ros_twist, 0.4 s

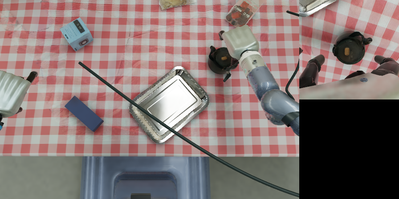R 486 -275 101, 0 1 -100, 97 26 1, 93, tips 1 76 137, -9 157 143, -16 91 88, -32 91 75, -50 89 66. L 330 334 176, 19 -9 -98, 89 -41 21, 93, tips 14 72 134, 26 152 141, 27 87 81, 43 82 71, 59 85 60. Camera 156 -7 862, 22 -1 -98, 0 -100 2

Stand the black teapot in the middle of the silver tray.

right_twist: {linear: {x: 0.009, y: -0.004, z: -0.002}, angular: {x: 0.00, y: 0.00, z: -0.02}}
right_gripper: {position: 0.099}
right_thumb: {thumb_x: 0.000, thumb_y: 0.000, thumb_z: 0.000}
right_index: {index_x: 0.000, index_y: 0.000, index_z: 0.000}
right_middle: {middle_x: 0.000, middle_y: 0.000, middle_z: 0.000}
right_ring: {ring_x: 0.000, ring_y: 0.000, ring_z: 0.000}
right_little: {little_x: 0.000, little_y: 0.000, little_z: 0.000}
left_twist: {linear: {x: 0.000, y: 0.000, z: 0.000}, angular: {x: 0.00, y: 0.00, z: 0.00}}
left_gripper: {position: 0.099}
left_thumb: {thumb_x: 0.000, thumb_y: 0.000, thumb_z: 0.000}
left_index: {index_x: 0.000, index_y: 0.000, index_z: 0.000}
left_middle: {middle_x: 0.000, middle_y: 0.000, middle_z: 0.000}
left_ring: {ring_x: 0.000, ring_y: 0.000, ring_z: 0.000}
left_little: {little_x: 0.000, little_y: 0.000, little_z: 0.000}
